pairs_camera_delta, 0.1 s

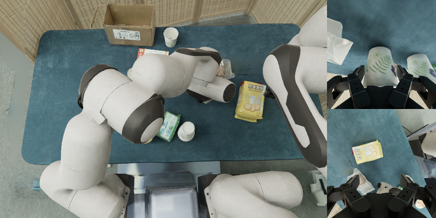R 352 -84 768, 0 31 95, -45 85 -28, 85. L 90 -156 1109, -44 -30 85, -78 59 -20, 66. Camera 1063, 0 -31 -95

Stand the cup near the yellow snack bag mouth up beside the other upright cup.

R: grip=-1 | L: position x=+1 y=+2 z=+8 rotation rx=+0.1 ry=+0.1 rz=+0.1
